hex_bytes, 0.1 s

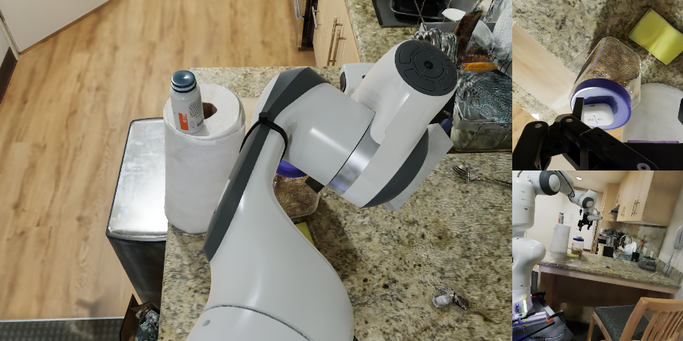R 137 632 496, -11 93 35, -68 19 -71, 89. Camera 903, 1 80 61, 100 -1 0

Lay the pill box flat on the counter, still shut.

7677638507C97D074E000
